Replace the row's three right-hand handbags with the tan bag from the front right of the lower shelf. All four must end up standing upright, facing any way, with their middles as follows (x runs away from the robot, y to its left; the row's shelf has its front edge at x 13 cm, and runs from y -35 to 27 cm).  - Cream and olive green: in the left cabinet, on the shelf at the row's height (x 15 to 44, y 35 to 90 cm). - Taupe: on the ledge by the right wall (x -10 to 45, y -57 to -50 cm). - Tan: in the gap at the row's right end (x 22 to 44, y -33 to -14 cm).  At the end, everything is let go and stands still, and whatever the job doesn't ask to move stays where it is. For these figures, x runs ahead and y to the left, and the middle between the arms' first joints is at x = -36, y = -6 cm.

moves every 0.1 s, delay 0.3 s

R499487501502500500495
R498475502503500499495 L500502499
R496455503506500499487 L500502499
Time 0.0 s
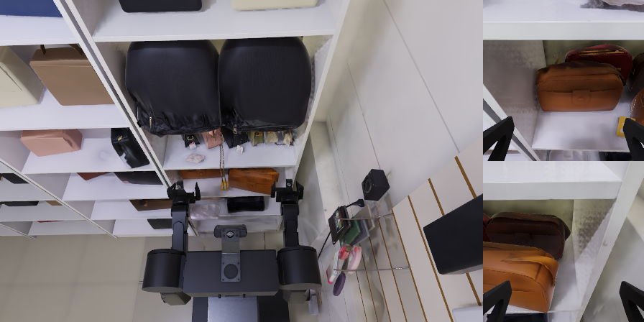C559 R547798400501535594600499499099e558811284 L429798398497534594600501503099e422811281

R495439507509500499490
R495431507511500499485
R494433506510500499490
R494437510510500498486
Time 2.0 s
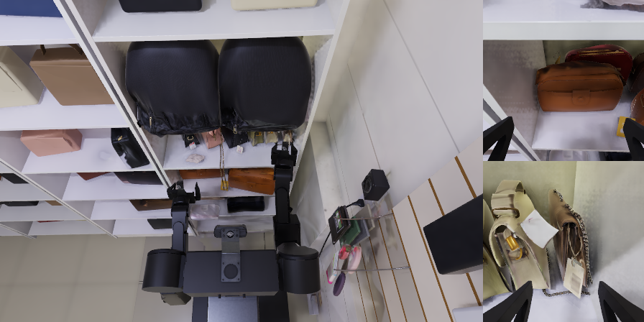C559 R543752425512515598599496488060e552803327 L429798398497534594600501503099e422811281

R498498511
R497499509
R497499506
R498499503
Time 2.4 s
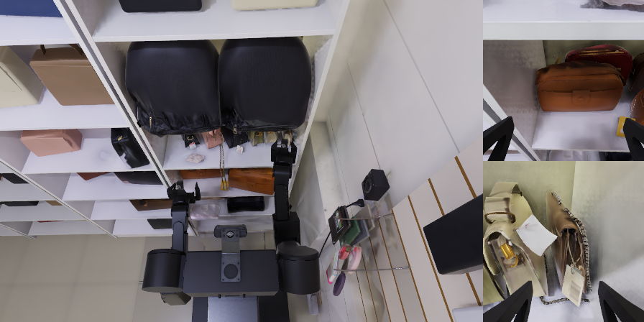C559 R543751428515514598599494486060e552802329 L429798398497534594600501503099e422811281

R498499503e504497504
R497499503
R497498503
R500499502
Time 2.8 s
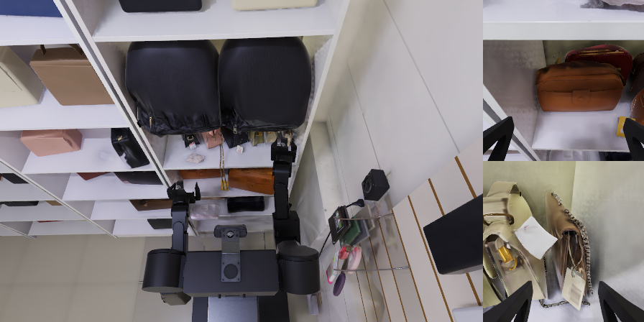C559 R543751429515514598599494485060e552801330 L429798398497534594600501503099e422811281

hold
hold
hold
hold
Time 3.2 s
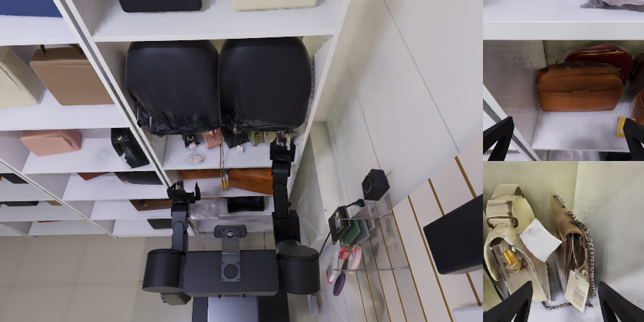C559 R542751429515514598599494486060e552801331 L429798398497534594600501503099e422811281

hold
R505499509
R509499518
R513499526
R512501528
R510504527
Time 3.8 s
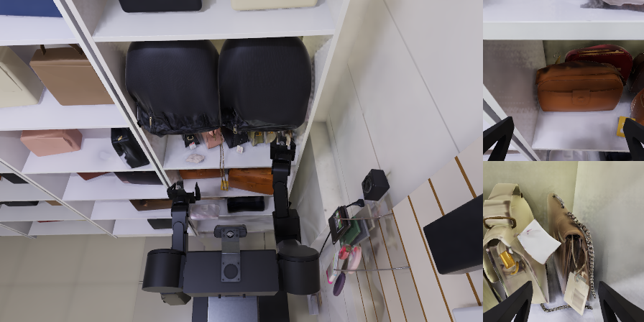C559 R543751432515513598599493486060e553800332 L429798398497534594600501503099e422811281

R507504524
R505504523
R505503522
R504503521
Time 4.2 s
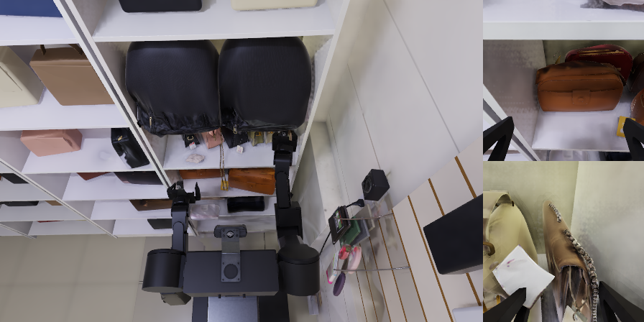C559 R545750442515513598599492486060e554795339 L429798398497534594600501503099e422811281

R503504519
R502505512
R501505505
R500504501
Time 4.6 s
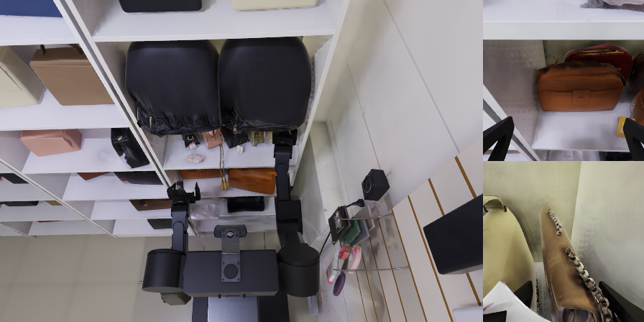C559 R546750450515512598599492486060e554792344 L429798398497534594600501503099e422811281

R500504500
R500503500
R500503500499500501460
R500502500500500501460
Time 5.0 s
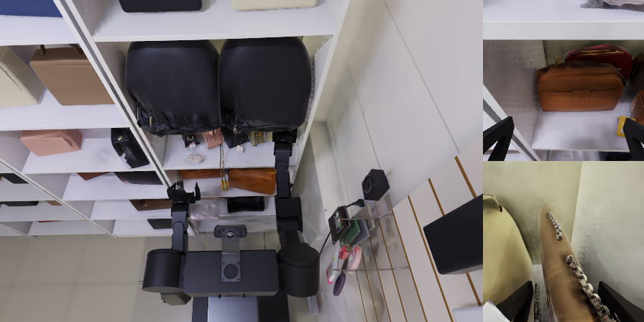C559 R546750452516513598599492485060e554791345 L429798398497534594600501503099e422811281

R500501499500500501460
R502501499500501500463
R502500499500501500463
R501500499500500501463
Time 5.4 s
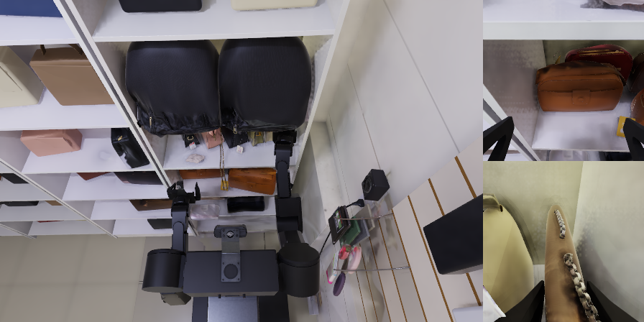C559 R546750453515513598599492486038e554791345 L429798398497534594600501503099e422811281

hold
R502499499
R500491496502500498490
R498485493503499496490
R495481492504498496490
R494475490505498495490
R497480492505498496490
R498482495505499497490
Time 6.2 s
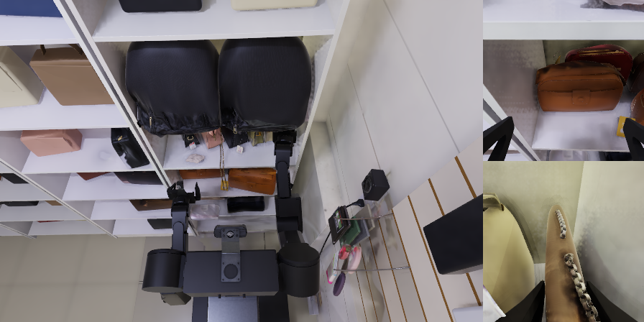C559 R546750452514514598599492487037e554791345 L429798398497534594600501503099e422811281

R497486497504499497490
R496487497504499498490
R497487497503499498490
R496487497503499498490
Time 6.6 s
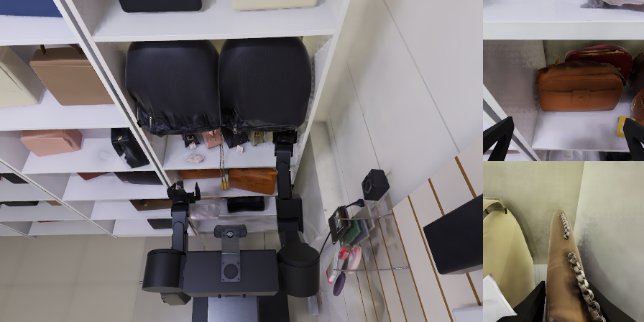C559 R546748450514513598599490487036e555791345 L429798398497534594600501503099e422811281

R497489497503499498490
R497492499
R499494500
R500496500
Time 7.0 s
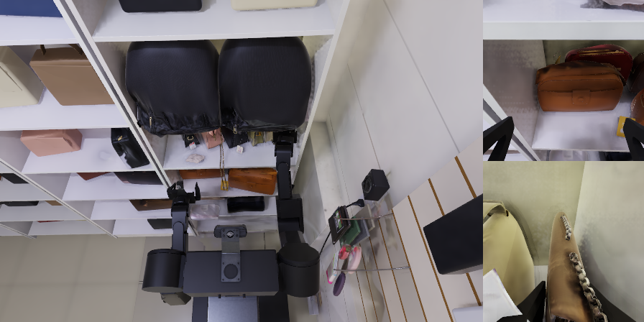C559 R546747450514512598599489487036e555791345 L429798398497534594600501503099e422811281

R500496500
R500497500
R500497500
R500498500
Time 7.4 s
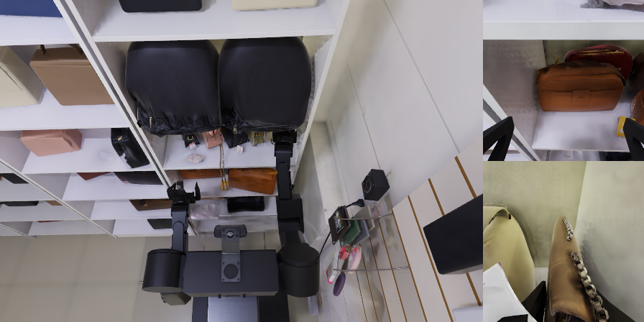C559 R545746450513510599599489488035e556791345 L429798398497534594600501503099e422811281

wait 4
R498500487501499500490
R495500474501498499490
R494504464501497499490
R493508462501497500490
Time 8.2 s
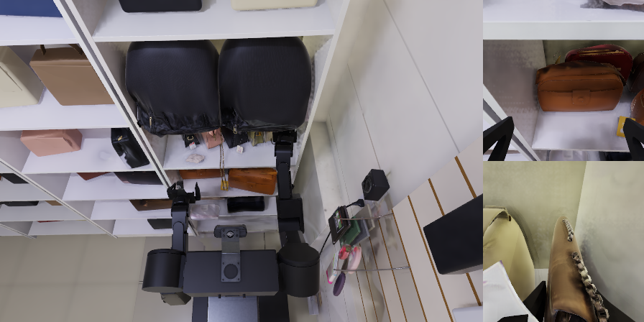C559 R545745449513510599599489488035e556791344 L429798398497534594600501503099e422811281

R494509464
R493507464501497500490
R492503463502496500490
R495505463501497500490
